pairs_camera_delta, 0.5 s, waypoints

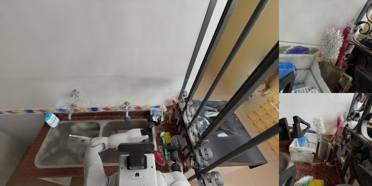R 268 387 1023, 2 -77 63, 97 -13 -19, 89. L 168 222 1195, 54 -64 55, 76 8 -65, 89. Camera 1220, -2 -68 -73

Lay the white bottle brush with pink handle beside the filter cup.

R: position x=+0 y=+0 z=+0 | L: position x=+30 y=+4 z=+18 rotation rx=+12.7 ry=+1.6 rz=-3.6 grip=+1
